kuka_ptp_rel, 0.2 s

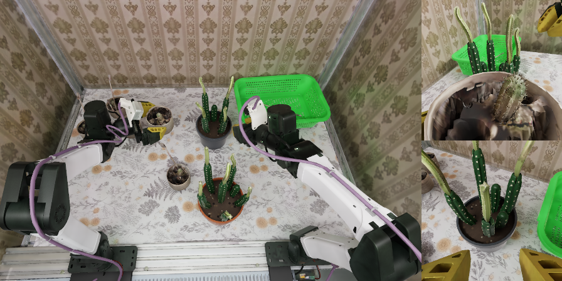R joints 21 71 51 -10 -10 -3, 353 -136 232, 73 47 -50, 52 -85 -3, 39. L joints -3 94 49 32 65 13, 385 134 223, 37 -93 -10, -93 -37 -1, 84. Camera -91 -12 840, 54 -3 -84, -3 -100 2

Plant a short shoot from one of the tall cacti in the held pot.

R: PTP_REL {A1 0.12, A2 0.56, A3 0.31, A4 0.36, A5 0.12, A6 0.27}
R: GRIP(40.3)
L: GRIP(72.6)
